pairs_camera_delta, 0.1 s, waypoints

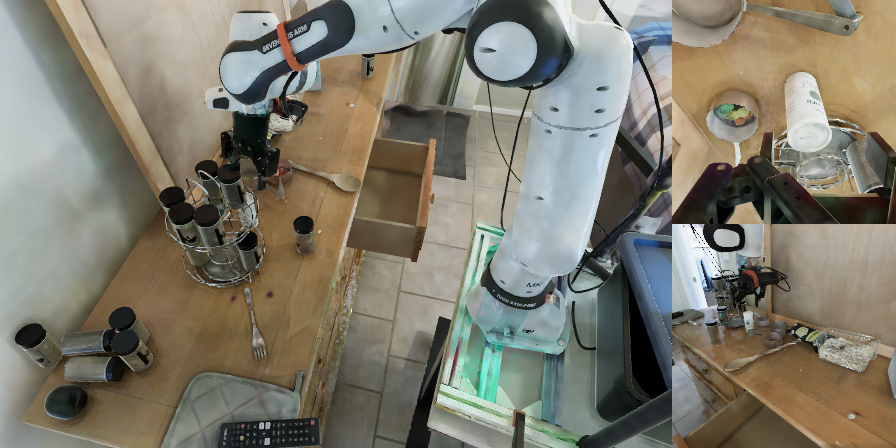R -195 -96 945, -15 82 55, 85 39 -35, 69. Camera 1074, 0 -64 -77

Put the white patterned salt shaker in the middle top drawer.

position x=-14 y=+27 z=+20 rotation rx=+0.0 ry=-1.4 rz=+0.2 grip=+1
